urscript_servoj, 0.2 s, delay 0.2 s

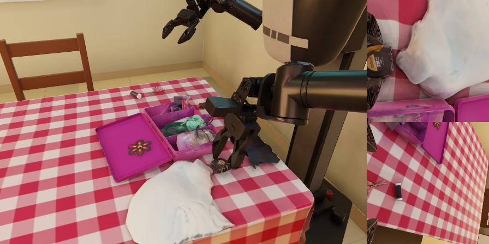R joints 32 -7 -61 -139 -2 43 77, 264 -452 202, 76 28 -58, 35 -94 0, 92. L joints -57 58 -96 -124 119 6 60, 336 128 17, 31 -13 -94, -1 -99 14, 50. Camera 675 650 546, -33 -78 -53, -92 40 0
servoj([0.5553, -0.1204, -1.0586, -2.4256, -0.0272, 0.7525, 1.3490]) # right
rq_move(0) # right
servoj([-0.9914, 1.0161, -1.6821, -2.1594, 2.0818, 0.0962, 1.0472]) # left
rq_move(117) # left

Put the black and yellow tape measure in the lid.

servoj([-1.0578, 1.0740, -1.6537, -2.2442, 2.1314, 0.1835, 1.0667]) # left
rq_move(158) # left
